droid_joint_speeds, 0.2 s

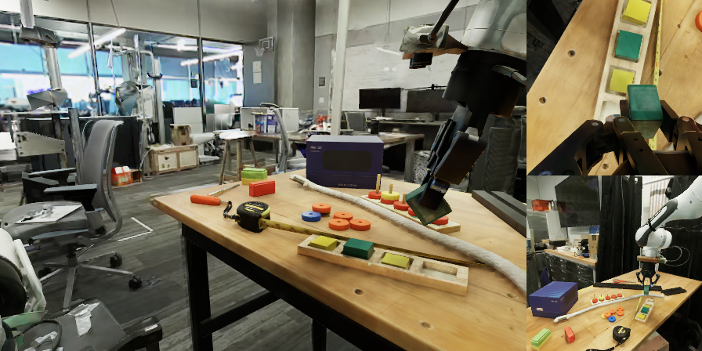R joints -3 6 -18 -122 17 114 32, 482 -117 104, -14 31 -94, 88 48 3, 27. Camera 58 -288 220, 64 74 -21, 75 -66 -1

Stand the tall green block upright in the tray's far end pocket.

[-0.32, 0.40, -0.08, 0.41, 0.43, -0.61, -0.15, 1.00]
